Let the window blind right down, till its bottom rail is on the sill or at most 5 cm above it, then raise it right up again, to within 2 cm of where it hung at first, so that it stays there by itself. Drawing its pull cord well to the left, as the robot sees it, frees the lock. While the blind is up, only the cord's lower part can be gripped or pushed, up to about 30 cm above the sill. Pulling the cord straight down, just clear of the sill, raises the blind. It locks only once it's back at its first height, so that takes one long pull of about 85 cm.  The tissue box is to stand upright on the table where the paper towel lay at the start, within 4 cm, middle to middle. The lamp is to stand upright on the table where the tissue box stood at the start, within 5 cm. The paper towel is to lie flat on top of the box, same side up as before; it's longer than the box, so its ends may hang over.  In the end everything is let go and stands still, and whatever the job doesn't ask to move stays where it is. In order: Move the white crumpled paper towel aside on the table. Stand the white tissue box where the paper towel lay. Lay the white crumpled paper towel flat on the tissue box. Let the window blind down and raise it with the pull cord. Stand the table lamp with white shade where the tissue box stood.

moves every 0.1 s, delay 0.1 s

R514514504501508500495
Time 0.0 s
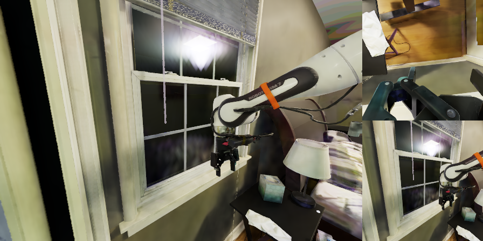C511 R550589375506598483412497453087e625483303

R527528507502515499495
R540540511503522499492
R548546512504525499500
R550546511505526499491
R550544510505527499495
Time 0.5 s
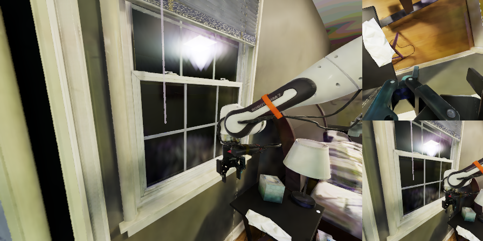C511 R562603378503599484403499475078e625483304

R550543510505527498491
R550542510505527498500
R549542511505526498492
R549544512505526498500
R549545512505526497492
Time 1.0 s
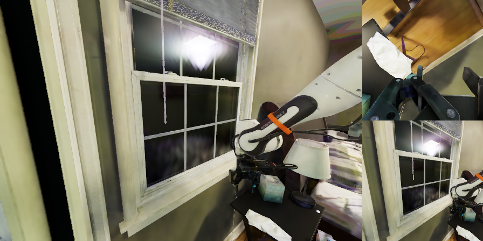C511 R578618382500599488400500505066e626483306

R549546513505527497495
R549547513505527497491
R549547513504526497495
R548547513504526497492
R547547513504526498500
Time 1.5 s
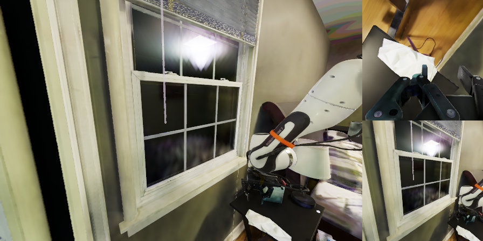C511 R595635386499600494407501537054e623485315

R542543512503524498494
R538540511502522499500
R531533510502519499495
R526527510502516499500
R520521509502512499500
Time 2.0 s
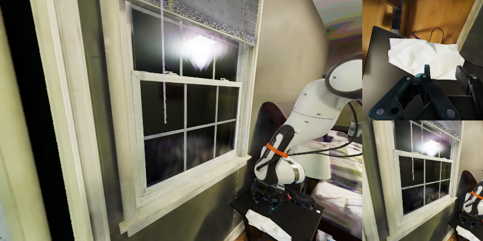C511 R611651389500600499422501563044e618489330

R516518510501510500500
R509511509501507500500
R505507508501504500500
R501503507
R500501505
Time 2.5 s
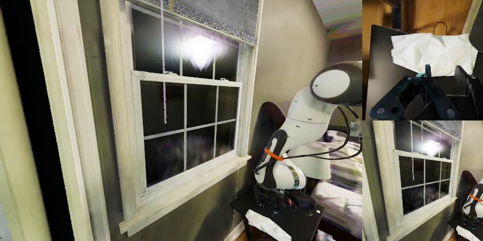C511 R615655390501600500428501569044e617492336

R499500505
R499500505
R499500504
R500501503
hold
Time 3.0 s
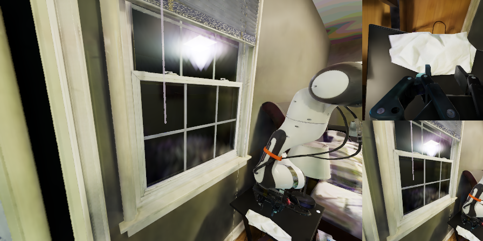C511 R615655391501600501429500570044e617492337

hold
hold
hold
hold
hold
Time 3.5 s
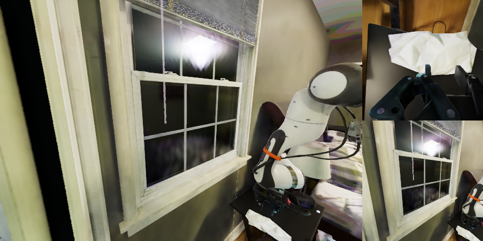C511 R615655391501600500429500570044e617493337

hold
R501514499500499500500
R502528498
R503531497
R504536498
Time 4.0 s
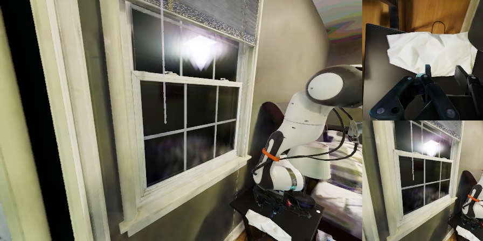C511 R615659391500600501428499569044e617495341

R504534500
R503531501
R502526501
R501521501
R500517502
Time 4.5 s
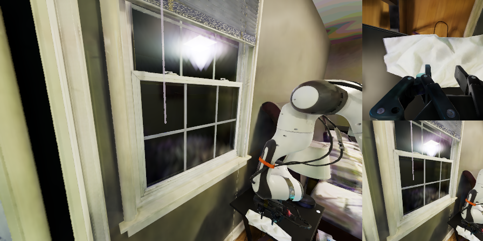C511 R617669390501600500428500569044e617502352

R500514502500499501500
R500512502
R500511501
R501511501
R500510501
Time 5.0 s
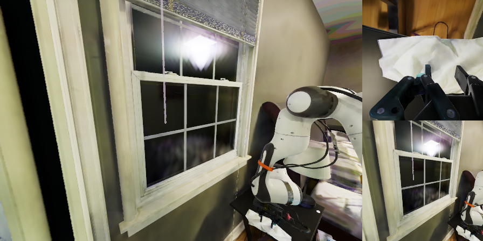C511 R617674390500600500428500569044e619507357

R500508501
R500505501
R500503500500500500460
R500502500500500500460
R501502499499500500460
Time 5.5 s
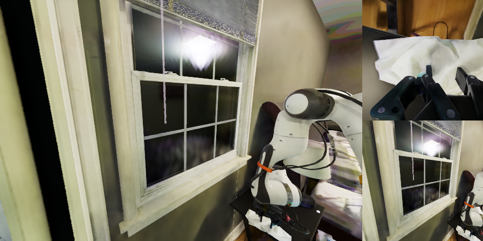C511 R616676391500600501427499569039e619508358

R501502498499500499464
R501502498499500499464
R501502498499500499464
R501502498
R501502498
R501502498
R501502498
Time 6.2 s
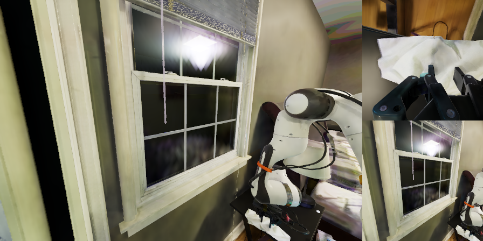C511 R616675391500600501428499569035e619508358

R501502498
R501502498
R501502498
R501502498
R501502498
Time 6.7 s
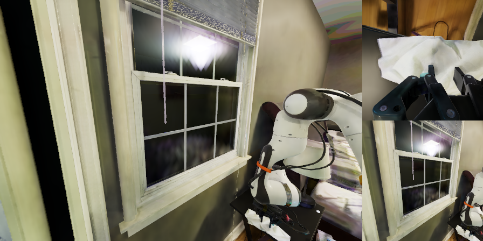C511 R616676391500600500427500568035e618508358

R501501498
R501501498
R501501498
R501501498
R501501498
R501501498
R501501498
R501501498
R501478499
R501455500499499500490
R498445510500491501490
R491439521502484501490
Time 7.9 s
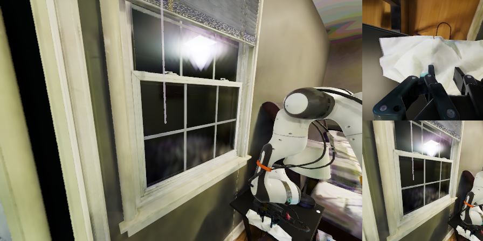C511 R618673390501600497427503568035e617506356

R487447527503476502490
R488458528503473502490
R489471530503471502490
R492480532502471501490
R492485534502470501490
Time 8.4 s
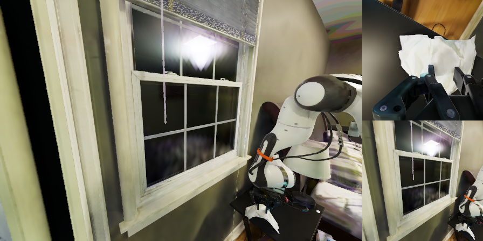C511 R614661399500600498412501547035e616499346

R493487536502470501490
R493490538502470501490
R491493538502470501490
R489494538502470501490
R488495538502470501490
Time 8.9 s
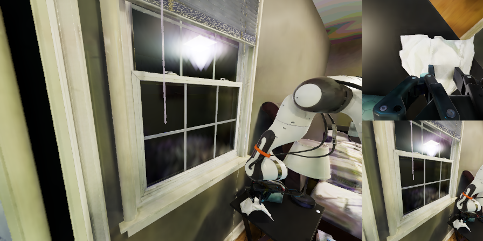C511 R612659410500600498401501514035e617500348

R488495539502470501490
R488495539502470501490
R488496540502470501490
R488497540502470501490
R488506538502472501490
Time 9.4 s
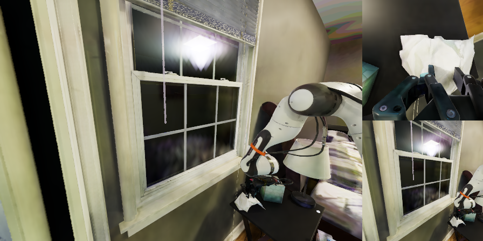C511 R609660421501600498402500479035e618504354

R489513535502475501490
R491512527502482501490
R493514520502488502490
R494513515503492502490
R494511513503494502490
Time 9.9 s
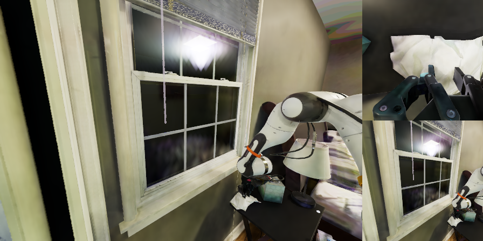C511 R607667428501600497409500459035e619511361

R494508513504495502490
R493503514505496502490
R493501514505496502490
R493499514505496502490
R493499513505496502490
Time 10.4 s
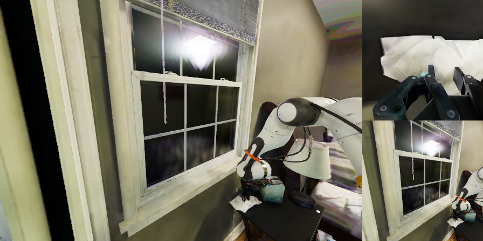C511 R607674428501600496409499457035e618516365

R493499513505497502490
R493500513505497502490
R493497513505497501490
R493497513505497501490
R493497512505497501490
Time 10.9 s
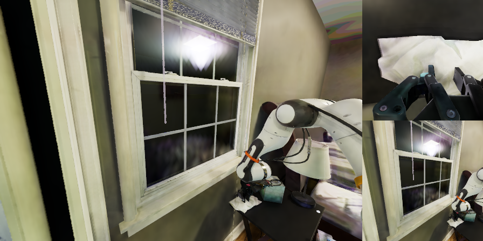C511 R607675428501600496410499457035e618517365

R493497512504497501490
R493497512504497501490
R493497512504497501522
R494497510504498502522
R495496506503499502522
R498496503501500501516
R500496501500500501507
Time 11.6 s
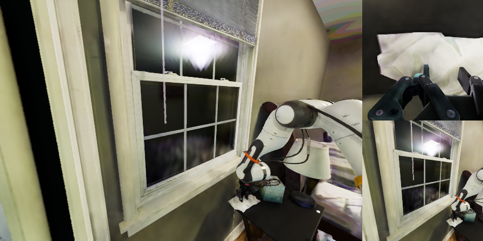C511 R605675431500600500411500455053e619518366

R501496500
R501496499
R501497498
R500497498
R500497498
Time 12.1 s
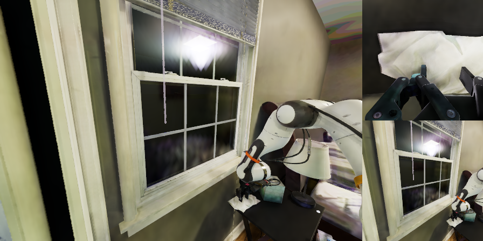C511 R605675432499600500411499455057e620518366

R500497498
R501497498
R501497498
R501497498
R501497498
R501498497
R501499497
R501499497
R501500497
hold
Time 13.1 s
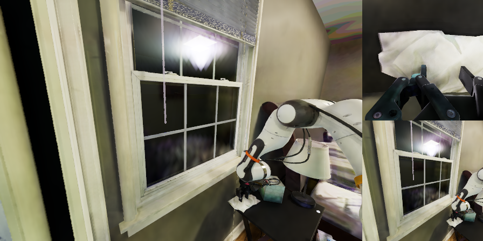C511 R605674432499600500411499455057e620517366

hold
hold
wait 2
R504477503501503500500
R508455504501506499500
R512434505500510499500
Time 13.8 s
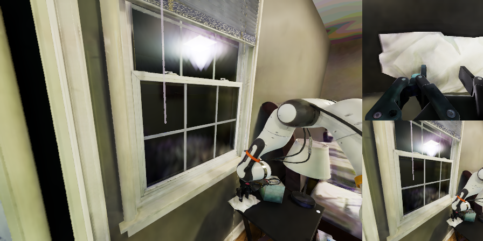C511 R606671432500600500411500455057e620514363

R514422504500512500500
R517418503500515500500
R519421502500517501500
R527430505500521501500
R534439509500524501500
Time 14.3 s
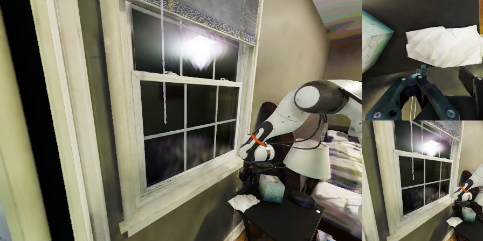C511 R612645435501600500406501467057e623501351

R539457513500525501500
R540473516500525501500
R532487517500521502500
R530496521500521502500
R529501523500521502500
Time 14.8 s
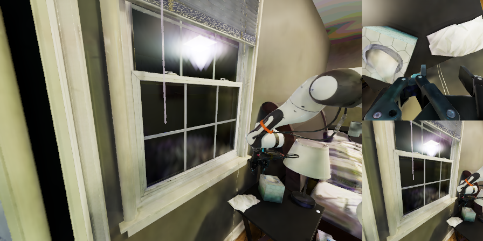C511 R628630438502600500400502493057e627495342

R527503524500520502500
R518506522500515501500
R515508521499513501500
R512509521499512501500
R511508521500511502500
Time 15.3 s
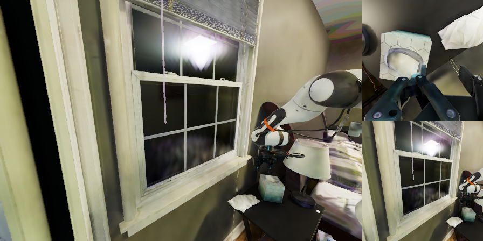C511 R638628441502600500401501510057e629495344

R511508520500510502500
R510508519500509501500
R508507518500509501500
R507507518500508501500
R506507517500508501500
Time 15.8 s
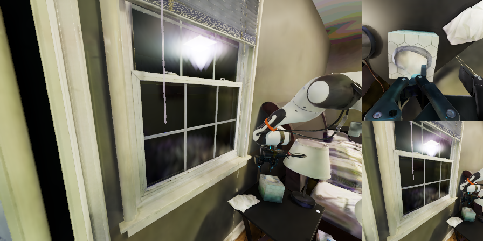C511 R643628443501600500402501518057e630497346

R507507517500508502500
R505508516500507502500
R502508514500505501500
R500508513499504501500
R498508513499504501500
